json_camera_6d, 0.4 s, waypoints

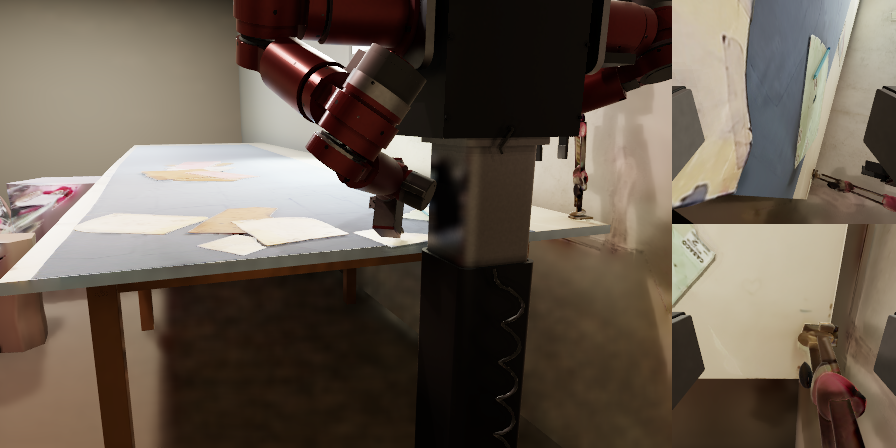R 592 -190 1366, 4 98 20, 93 -11 34, 78. L 143 -29 1119, 28 23 93, 13 -97 20, 77. Camera 273, 0 -98 -21
{"right": {"position": [0.592, -0.190, 1.366], "rotation": [-0.356, -0.170, 0.919, 0.934, -0.111, 0.341], "gripper": 0.078}, "left": {"position": [0.143, -0.029, 1.119], "rotation": [-0.951, -0.065, 0.303, 0.132, -0.970, 0.205], "gripper": 0.077}}

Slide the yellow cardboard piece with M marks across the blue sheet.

{"right": {"position": [0.592, -0.190, 1.366], "rotation": [-0.356, -0.170, 0.919, 0.934, -0.111, 0.341], "gripper": 0.077}, "left": {"position": [0.142, -0.027, 1.131], "rotation": [-0.951, -0.065, 0.303, 0.135, -0.967, 0.217], "gripper": 0.078}}
